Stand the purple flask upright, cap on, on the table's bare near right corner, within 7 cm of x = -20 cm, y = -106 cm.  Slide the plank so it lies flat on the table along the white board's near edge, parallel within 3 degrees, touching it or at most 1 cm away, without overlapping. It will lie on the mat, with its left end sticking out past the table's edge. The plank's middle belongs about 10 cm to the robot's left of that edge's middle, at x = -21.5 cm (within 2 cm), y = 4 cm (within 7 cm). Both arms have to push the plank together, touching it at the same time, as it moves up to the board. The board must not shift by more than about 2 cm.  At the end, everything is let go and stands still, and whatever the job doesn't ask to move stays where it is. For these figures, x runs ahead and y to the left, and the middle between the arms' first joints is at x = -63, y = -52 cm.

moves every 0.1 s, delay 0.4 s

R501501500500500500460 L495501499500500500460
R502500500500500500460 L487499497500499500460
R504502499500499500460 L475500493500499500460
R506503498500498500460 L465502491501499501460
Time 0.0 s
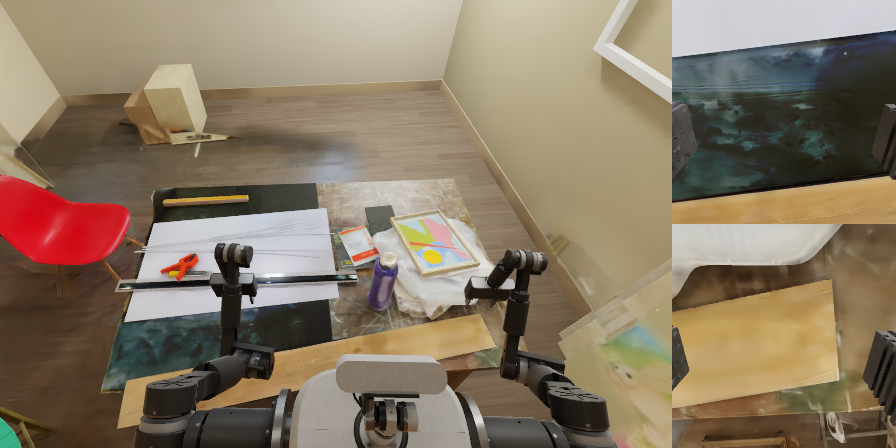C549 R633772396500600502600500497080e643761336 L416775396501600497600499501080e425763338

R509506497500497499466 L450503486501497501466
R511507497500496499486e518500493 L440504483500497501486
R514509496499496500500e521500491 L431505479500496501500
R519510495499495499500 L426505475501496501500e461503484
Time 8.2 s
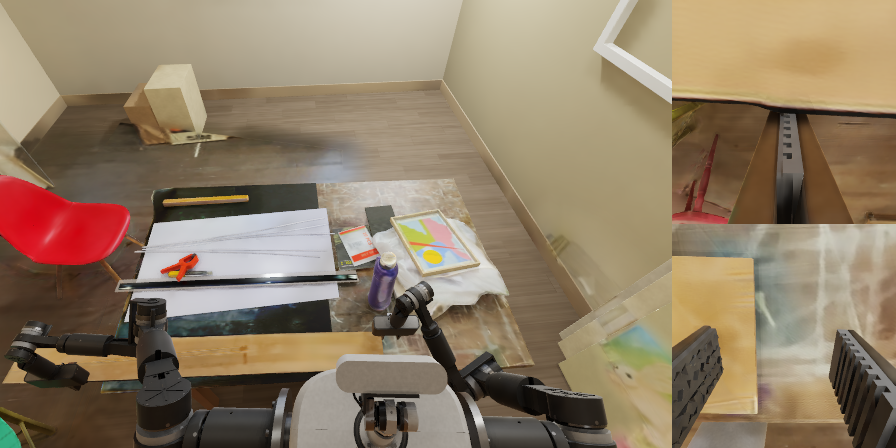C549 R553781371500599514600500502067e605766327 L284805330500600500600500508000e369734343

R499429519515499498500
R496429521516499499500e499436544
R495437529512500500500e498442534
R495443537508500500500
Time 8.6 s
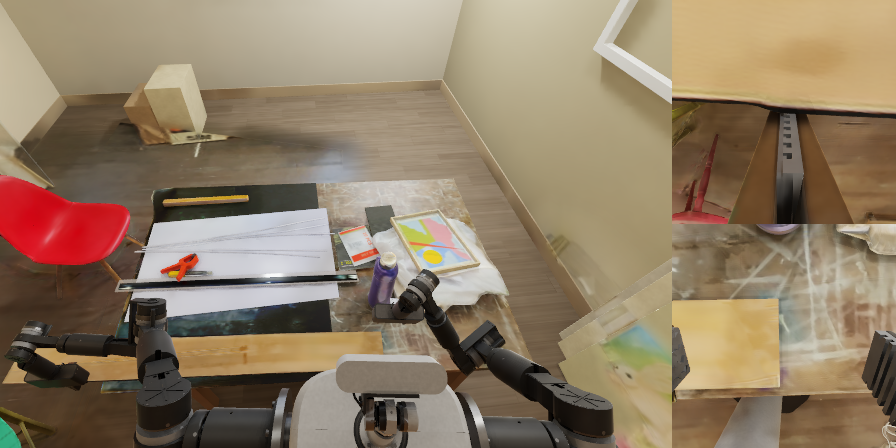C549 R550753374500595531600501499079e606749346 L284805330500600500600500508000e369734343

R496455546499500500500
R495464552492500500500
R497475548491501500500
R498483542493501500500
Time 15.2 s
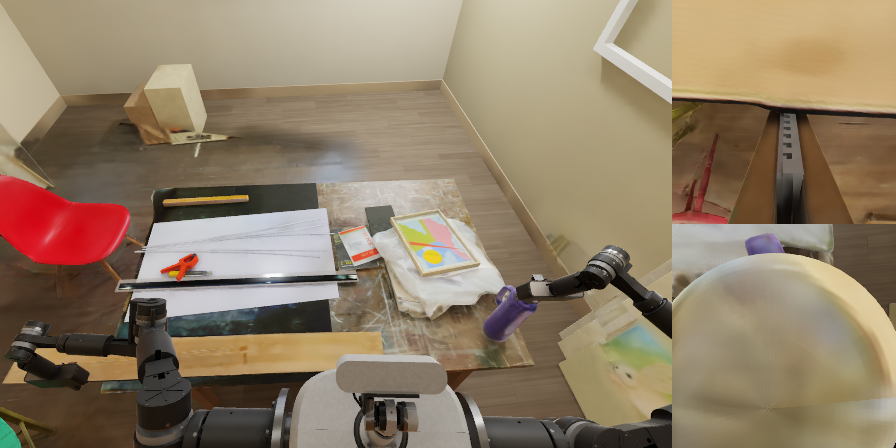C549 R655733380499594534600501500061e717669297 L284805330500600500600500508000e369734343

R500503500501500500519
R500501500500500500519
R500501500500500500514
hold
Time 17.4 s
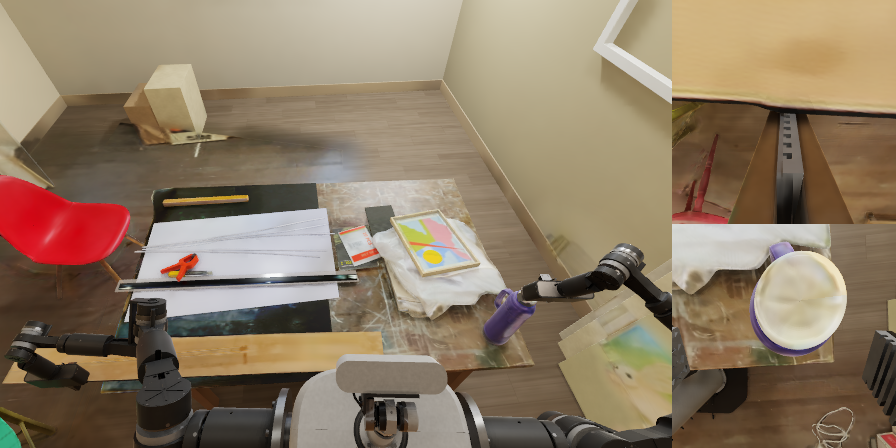C549 R650721374499594534600501499080e714661297 L284805330500600500600500508000e369734343

R436518495500498496460
R437524494499498495460
R440533492498497495460e411462557
R437538491498496497460e422493561
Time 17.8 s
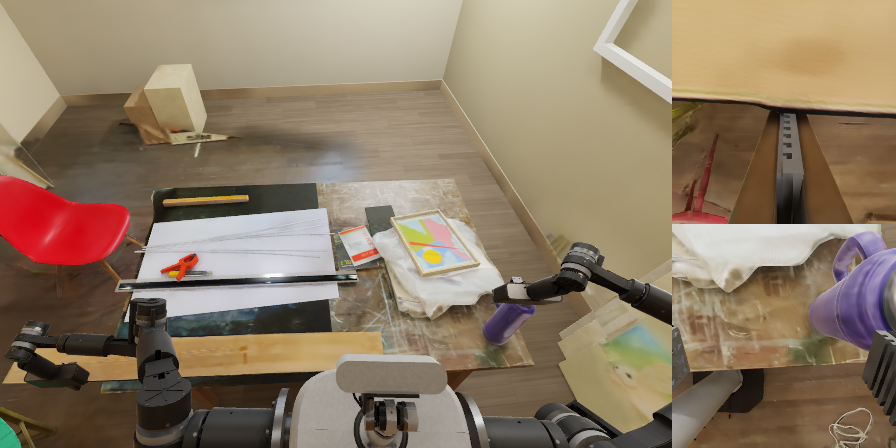C549 R625726373497594534600504498080e699639311 L284805330500600500600500508000e369734343

R436541488497497499467
R435541488497497499486
R435541489497496499500
R435541488497496499500e429534545
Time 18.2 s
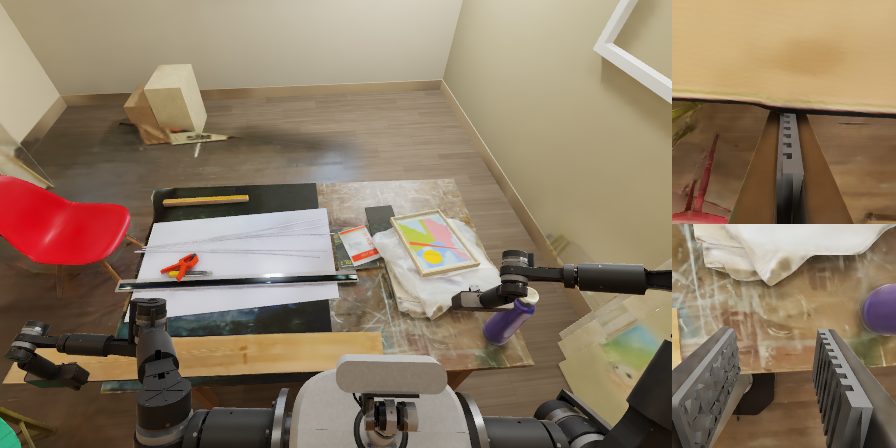C549 R599737371500595533600501499014e665617331 L284805330500600500600500508000e369734343

R435541488497497499500e433542540
R434542487497498500500
R434542487497498499500
R435541487497497499500e444559524
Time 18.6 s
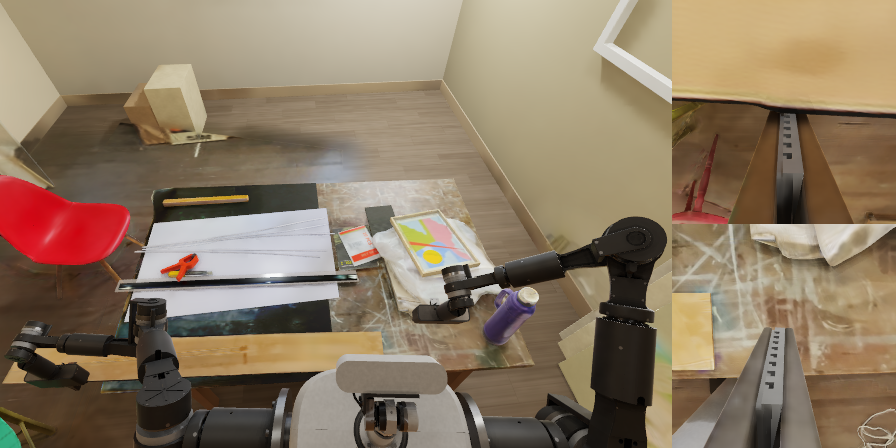C549 R572753368499595530600501501000e635625351 L284805330500600500600500508000e369734343

R439538487498498500500e457564521
R443537486497499501500
R453529488497498500500
R463523491e479549506
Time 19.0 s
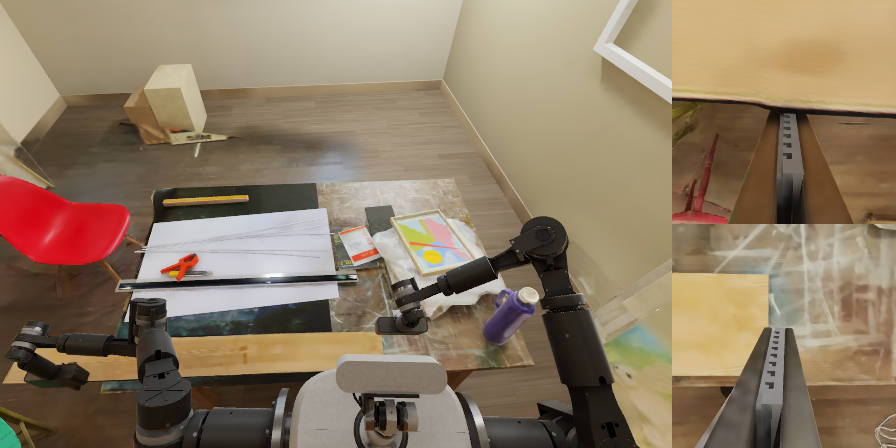C549 R546769365500596527600499504000e610642362 L284805330500600500600500508000e369734343

R476515494e493545508
R484512491497500501500
R493505497
R498502500
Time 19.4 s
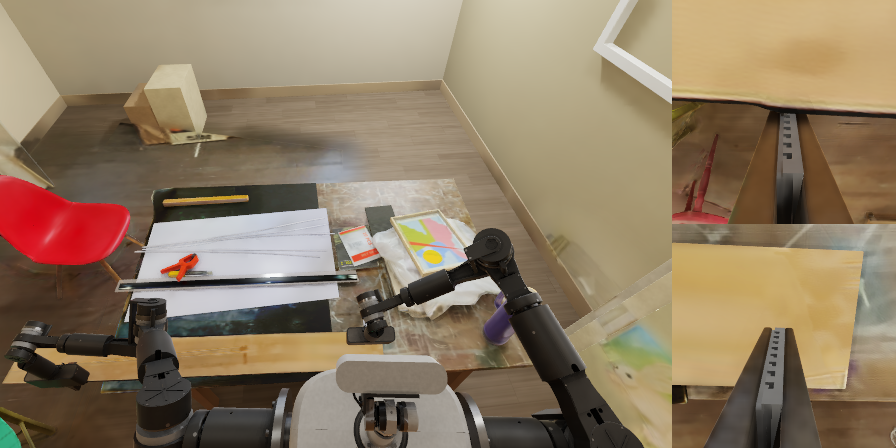C549 R527781363499597526600499506000e597661367 L284805330500600500600500508000e369734343

Re502505501
hold
hold
hold
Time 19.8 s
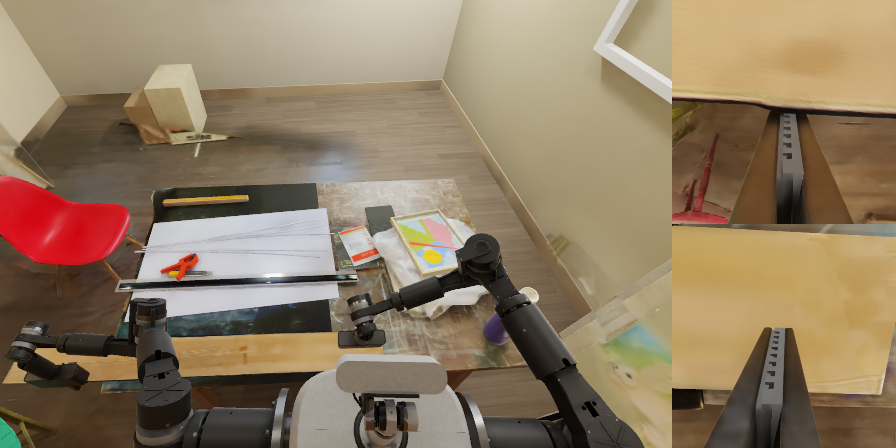C549 R523783361498597524600500505000e595670368 L284805330500600500600500508000e369734343

hold
R501502496499500500500
R501505491497500500500 L500500500500501500500
R502511481494500500500e509529505
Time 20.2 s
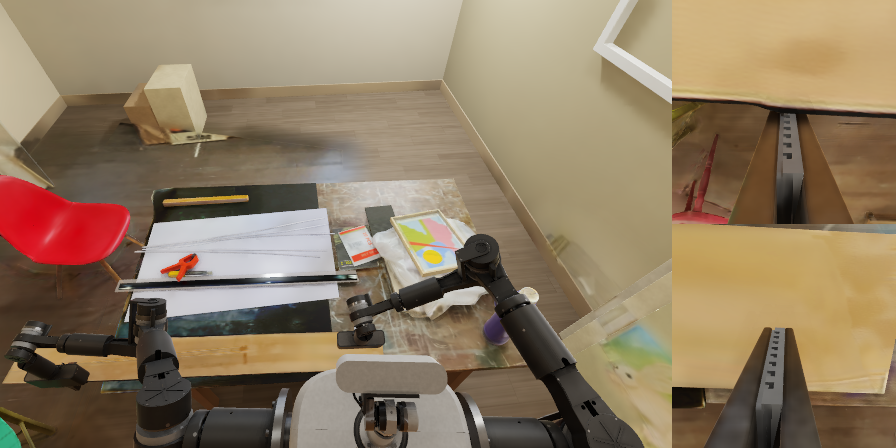C549 R523784361498597523600500506000e595672368 L284805330500600500600500508000e369734343

R503516474492500499500e512540506
R504521464488501500500
R504523461487501500500
R504521469489500499500e510541500 L500500500500501500500
R503518475491500499500e510542499
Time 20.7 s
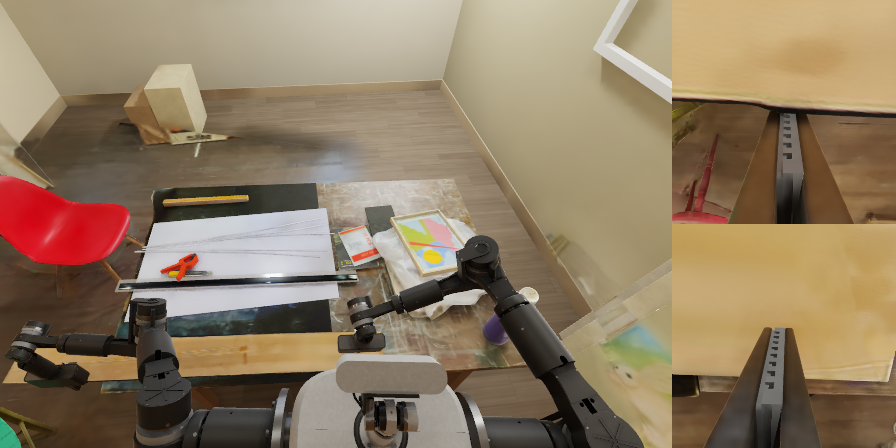C549 R523787354499599517600500506000e597679369 L284805330500600500600500508000e369734343

R501517483494501500500 L500500500500501500500
R501516493
R500515500
R500513502e507525497
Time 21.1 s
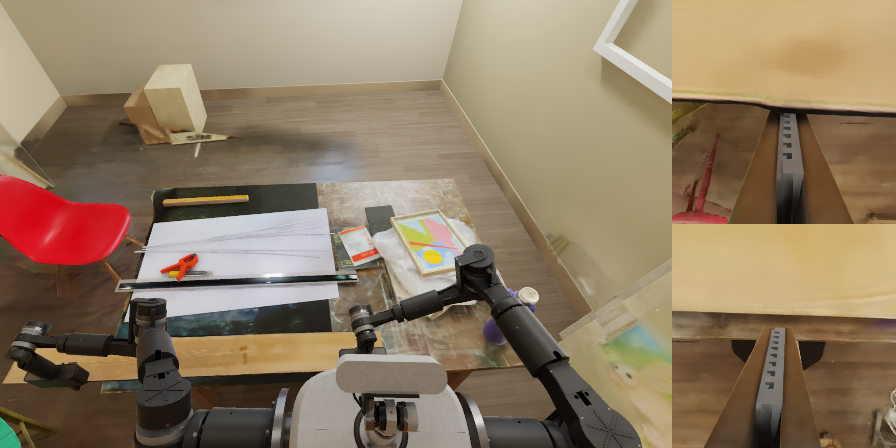C549 R525795341500600501600500506000e600693370 L284805330500600500600500507000e369734343

R500508505e509524497 L500500500500501500500
R499504504
R500501507 L500500501
R500500507 L500500502
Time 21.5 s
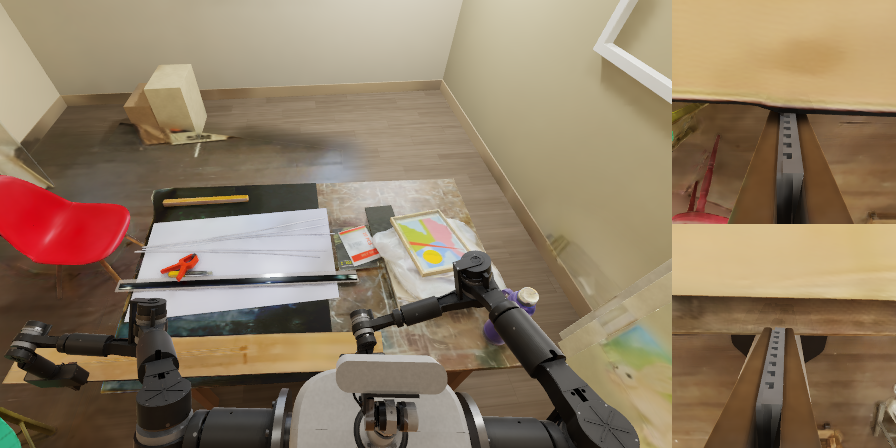C549 R525801341500600500600500506000e602701369 L284804330500600499600500507000e369734343

R499500510e507510499 L500500504
R499500512500499500500e508513498 L500500505
R499501516 L500500507500499500500
R498500522500499500500 L499500509
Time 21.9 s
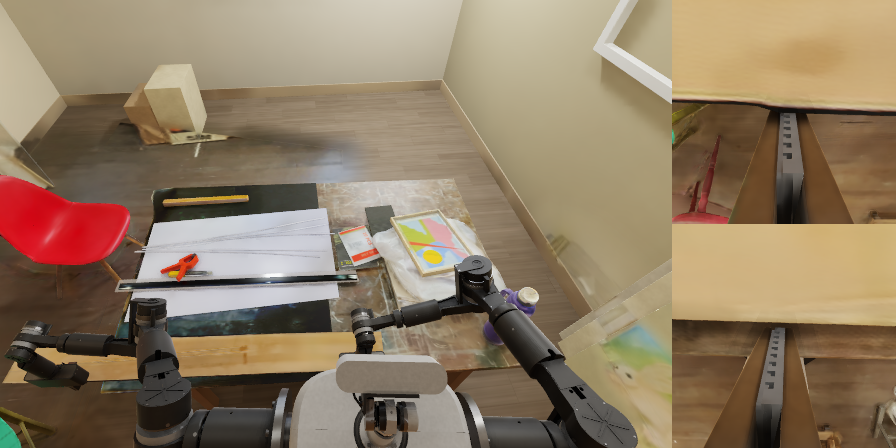C549 R525802343500600499600500506000e604706369 L284804330500600499600500506000e369734343

R498500526500499500500 L499500511500498500500
R498500527500499500500e507509499 L500500511
R498500528500499500500e507512498 L500499511500499500500
R498501525499499501500 L500500511500498500500
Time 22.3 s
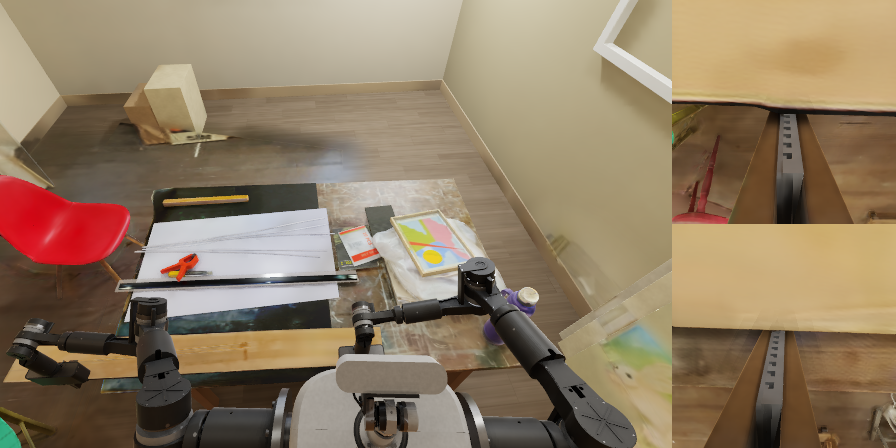C549 R524802350500600499600500508000e606709368 L284805332500600499600500507000e369734343

R498501526 L500500512
R499500527500499500500 L500500511500499500500
R498500526 L500499511500498500500
R498500526501499500500e499508497 L500499511
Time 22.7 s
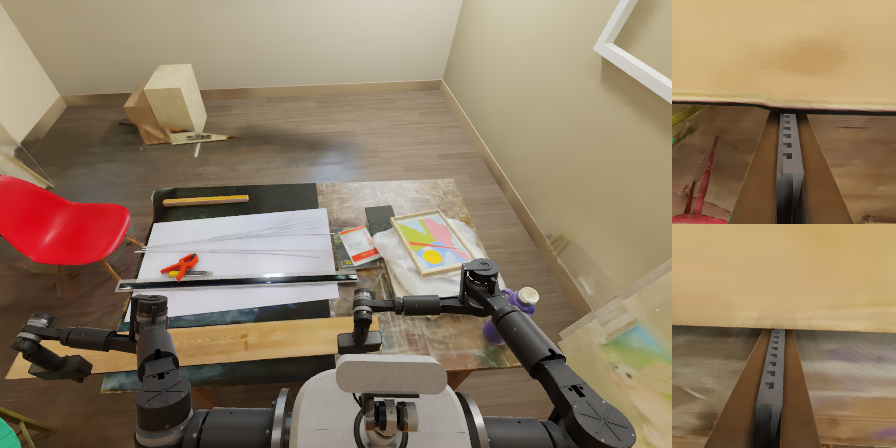C549 R523802361500600499599501511000e607710368 L284805337500600499599500510000e370732344

R499500520e499510497 L500500509500499500500
R499501513499500500500 L500500506
R499501510 L500500504
R499500509 L500500504
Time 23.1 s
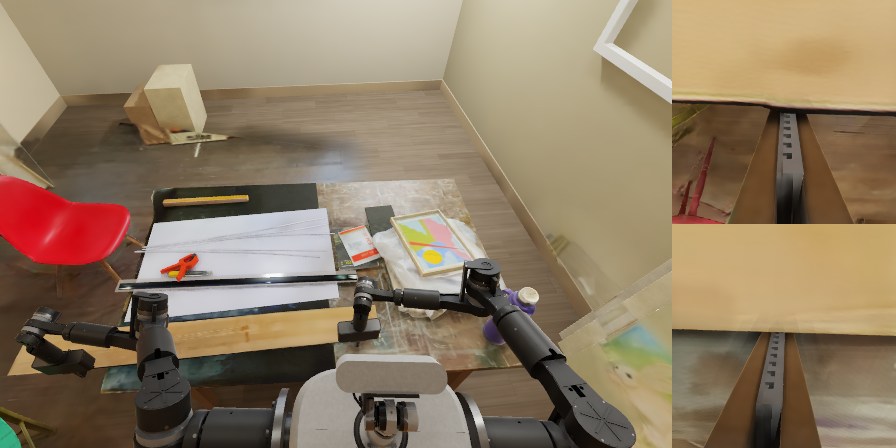C549 R523802373499600500599501514000e607710368 L284804341500600499599500513000e370731345

R500500507500499500500 L500500503500499500500
R500500506 L499500503
R500500503 L500500502
Re501506498
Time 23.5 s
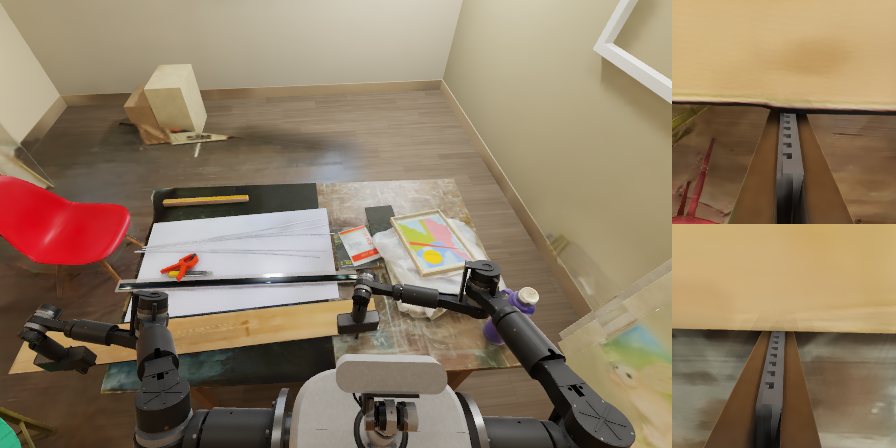C549 R523802377500600499599500514000e606712367 L284804343500600499599500514000e370730346

Re501506498
hold
hold
hold
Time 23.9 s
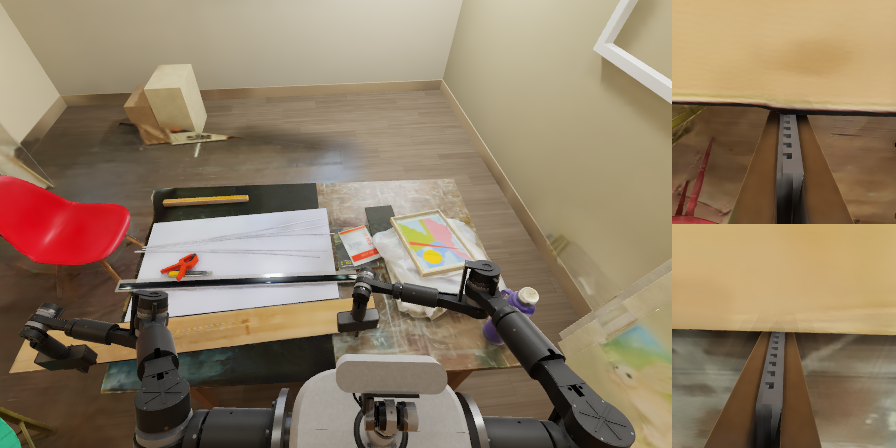C549 R523802379500600500599500515000e606712367 L284805344500600499599500514000e370730346

R501498496 L500498496
R501496491 L501496491
R502488490500500500540 L501488490500500500540
R502481492500500500540 L501481491500500500540
R501469494500500500540 L501469493500500500540
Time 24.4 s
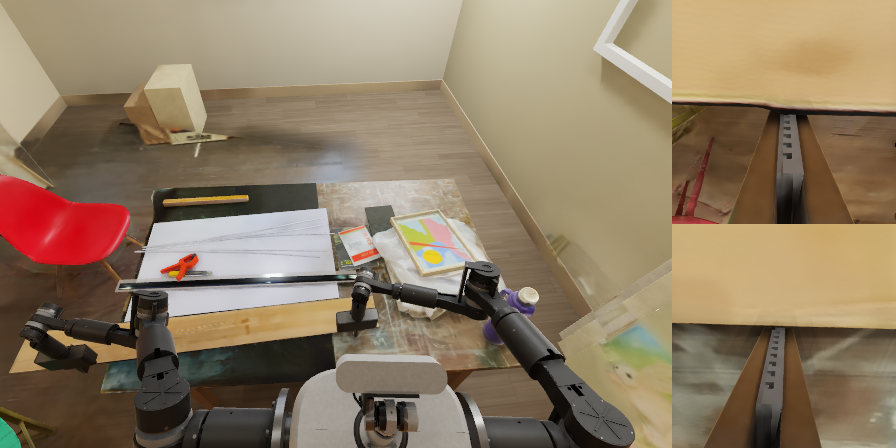C549 R522802378499600499599501515000e606713367 L284804343500600499599500514000e370730346

R501459493500500500540e505490504 L501459493500500500540
R500458495501500500531e505491503 L500458494501499501531
R499461494501500501513 L499461494501499501513e495494500
R500473497 L499473496e495500497
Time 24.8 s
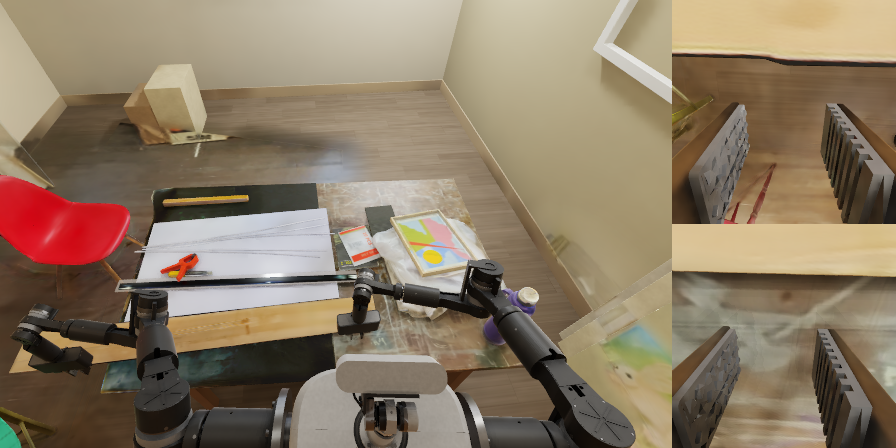C549 R523795373500600498599500515048e608710368 L285796339501600499599500514048e370728347

R500483499 L498484496
R501492500 L499493498
R500498500 L500498500
L500499500
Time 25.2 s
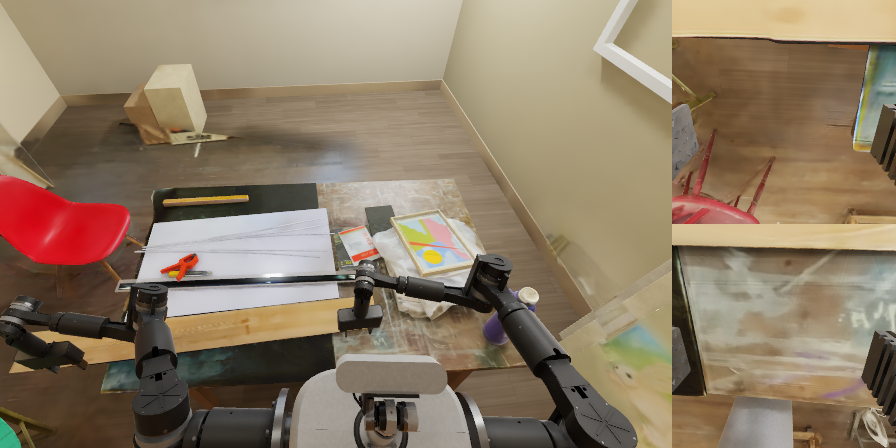C549 R523779371499600500599501515079e609706369 L285781338500600499599500514079e369725349

hold
hold
hold
hold
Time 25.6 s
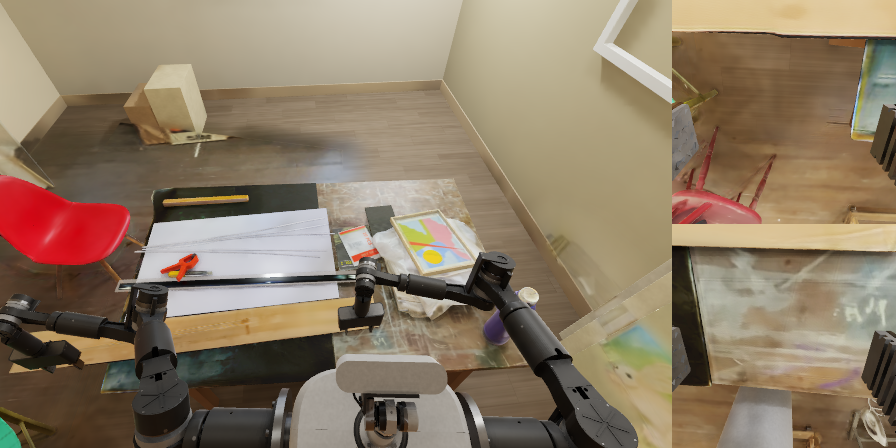C549 R523778371500600500599501515079e609704370 L285780338500600499599500514079e369725348

hold
hold
hold
hold
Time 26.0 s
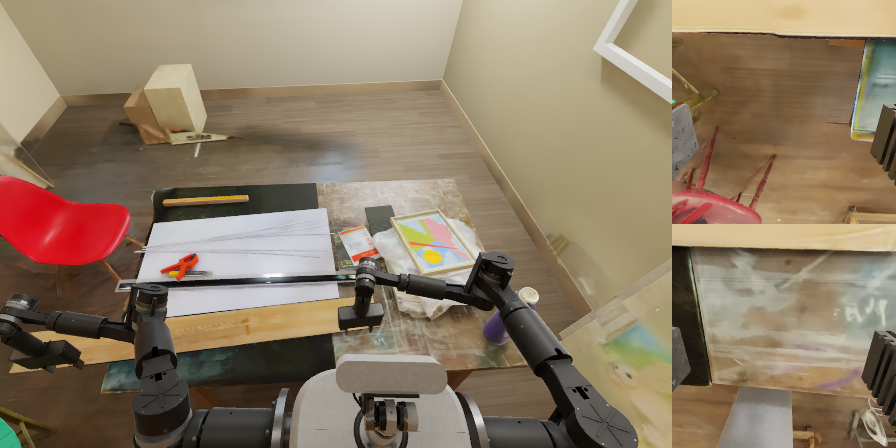C549 R523778371499600500599501515079e609704370 L285780338500600499599500514079e369725348

hold
hold
hold
hold
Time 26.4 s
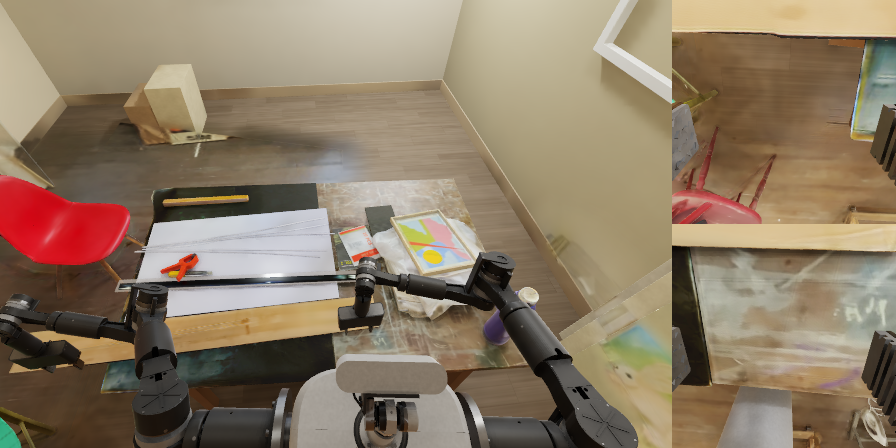C549 R523777371499600500599501515079e609704370 L285780338500600499599500514079e369725348

hold
hold
hold
hold
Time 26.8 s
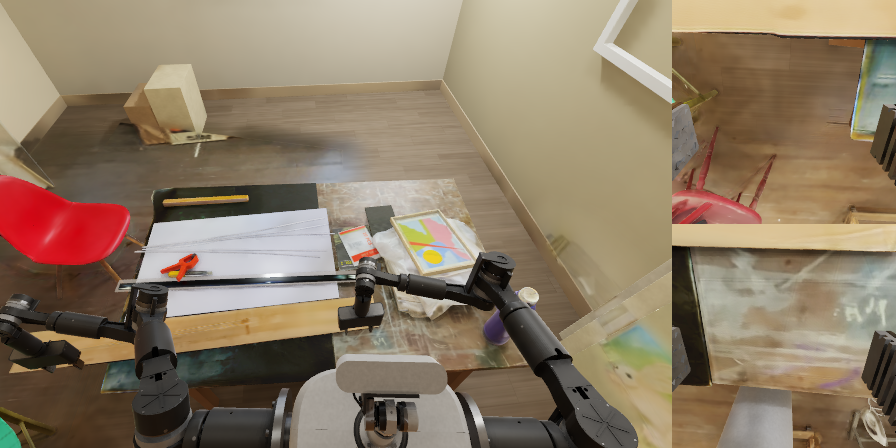C549 R523777371499600500599501515079e609704370 L285780338500600499599500514079e369725348

done
